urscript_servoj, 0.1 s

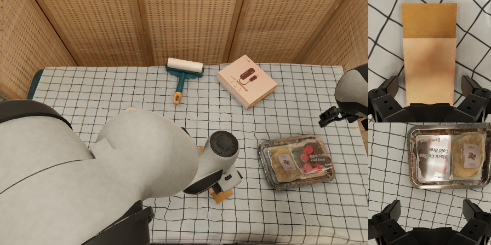R joints 15 -9 -40 -140 -8 132 104, 428 -446 213, 0 -1 -100, -22 98 -1, 85. L joints -39 18 -8 -147 6 165 48, 289 -84 14, -2 -1 -100, -55 84 0, 85. Camera 117 2 839, 41 2 -91, 5 -100 0
servoj([0.2651, -0.1546, -0.6894, -2.4355, -0.1387, 2.3118, 1.8146]) # right
rq_move(1) # right
servoj([-0.6887, 0.3224, -0.1367, -2.5641, 0.1125, 2.8750, 0.8455]) # left
rq_move(1) # left

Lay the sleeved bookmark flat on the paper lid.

rq_move(0) # right
servoj([-0.6887, 0.3237, -0.1367, -2.5641, 0.1128, 2.8762, 0.8451]) # left
